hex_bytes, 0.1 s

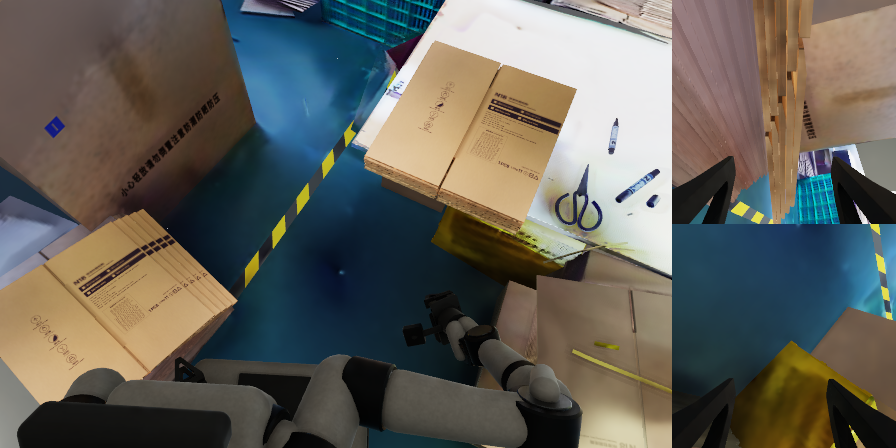R 204 1073 298, -22 82 53, -30 -58 76, 57. L -411 1130 172, -57 7 82, 17 -97 20, 59. Camera 1415, -3 90 44, 100 3 0

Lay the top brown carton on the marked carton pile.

done
